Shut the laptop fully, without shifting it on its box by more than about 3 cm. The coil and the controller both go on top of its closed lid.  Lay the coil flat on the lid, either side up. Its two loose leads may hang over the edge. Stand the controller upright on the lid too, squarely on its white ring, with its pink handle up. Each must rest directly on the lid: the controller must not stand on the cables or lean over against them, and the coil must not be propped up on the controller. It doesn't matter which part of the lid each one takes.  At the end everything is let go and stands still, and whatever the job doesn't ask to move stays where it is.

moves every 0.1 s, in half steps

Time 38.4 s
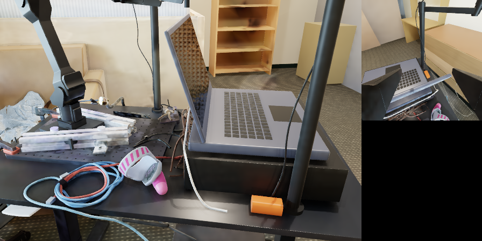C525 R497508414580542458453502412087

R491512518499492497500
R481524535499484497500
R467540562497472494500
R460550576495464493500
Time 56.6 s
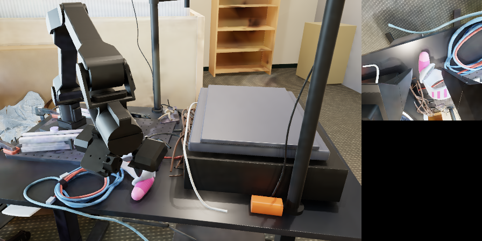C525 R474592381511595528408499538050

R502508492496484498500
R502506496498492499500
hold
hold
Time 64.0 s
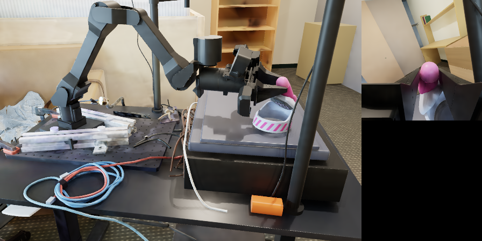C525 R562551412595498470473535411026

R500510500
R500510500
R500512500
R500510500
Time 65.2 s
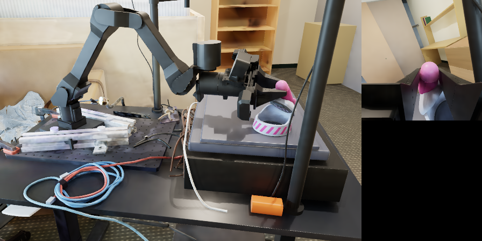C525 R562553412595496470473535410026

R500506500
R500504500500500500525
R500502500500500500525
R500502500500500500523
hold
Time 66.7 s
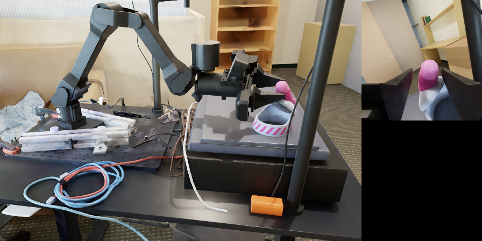C525 R561553413595496470473535410049

R449490516501500503500
R435486516503502504500
R409492509511510513500
R390496499519516519500
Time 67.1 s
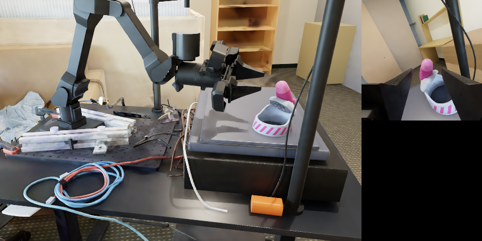C525 R546550415594502466467537413049

R381506485526524527500
R384510480529526531500
R385514478528530533500
R383512477526530532500
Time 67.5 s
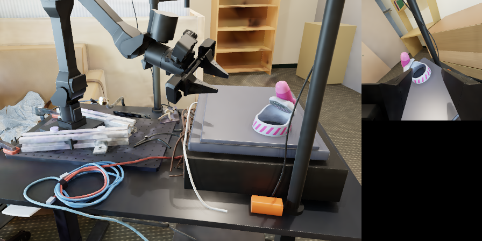C525 R525551411585526454447543427049

R381516481523530533500
R378518479522532532500
R376530482519532533500
R374540486515530531500
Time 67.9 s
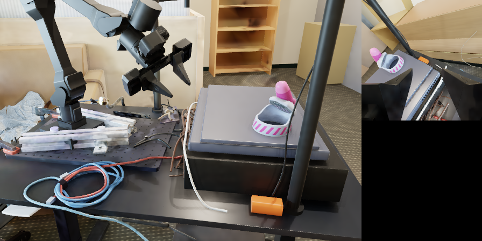C525 R498555407562553441422536449049

R375550488514526530500
R378554492514524530500
R379556493517524527500
R381556494518524525500
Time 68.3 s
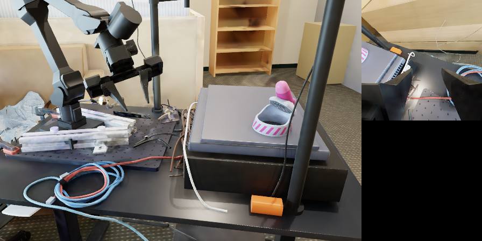C525 R473564405539569439408523467049

R381556494519524524500
R381556494520524522500
R379556493524524519500
R380556496525522518500
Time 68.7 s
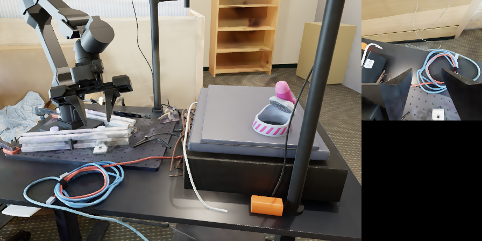C525 R449575404518582445402513487049

R392560495523522517500
R406564498521520516500
R431562498518516514500
R449560498514514512500
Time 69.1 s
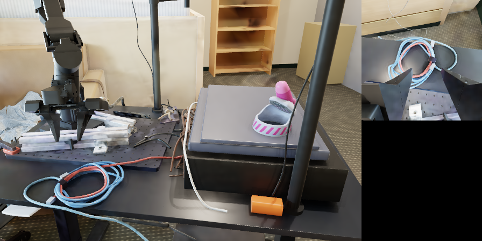C525 R432587403503590456400504501049

R469546499509508509500
R478536500505506507500
R490518502
R495506502
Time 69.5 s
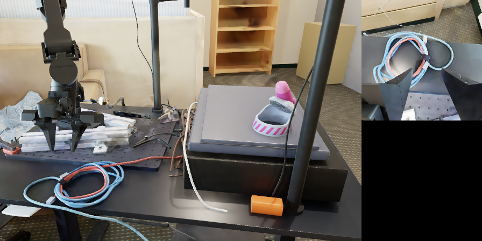C525 R428593403498591458400500505049

hold
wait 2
R499514493
R498528487
R497546480
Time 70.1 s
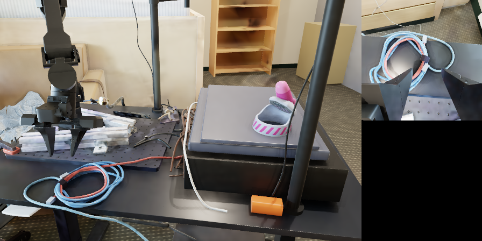C525 R428596402497591458400500505049

R495556475
R495556475
R496550478
R499540484
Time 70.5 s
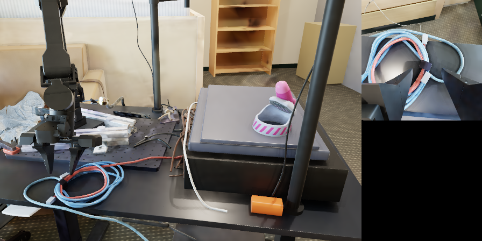C525 R427606397498591458400500505049

R499534486
R499528488
R498524490
R498518495
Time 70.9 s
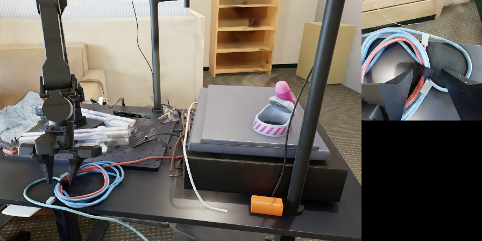C525 R427612395498591458400500505049

R500512496
R501506498
hold
hold
